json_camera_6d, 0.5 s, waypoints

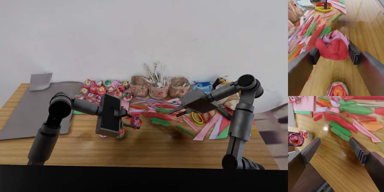R 147 85 656, -66 43 62, 75 28 60, 57. L -33 120 616, 77 35 53, 7 78 -62, 39. Base. Head 0 50. Camera 653, 1 -64 -77
{"right": {"position": [0.147, 0.085, 0.656], "rotation": [-0.089, -0.856, 0.509, 0.748, 0.280, 0.601], "gripper": 0.057}, "left": {"position": [-0.033, 0.120, 0.616], "rotation": [0.629, -0.516, -0.582, 0.072, 0.784, -0.617], "gripper": 0.039}, "base": [0.000, 0.000, 0.000], "head": [0.000, 0.871]}

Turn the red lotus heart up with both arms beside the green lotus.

{"right": {"position": [0.023, 0.108, 0.612], "rotation": [-0.110, -0.760, 0.640, 0.278, 0.595, 0.754], "gripper": 0.057}, "left": {"position": [-0.033, 0.120, 0.616], "rotation": [0.635, -0.520, -0.571, 0.079, 0.780, -0.621], "gripper": 0.036}, "base": [-0.001, 0.000, 0.000], "head": [0.000, 0.868]}
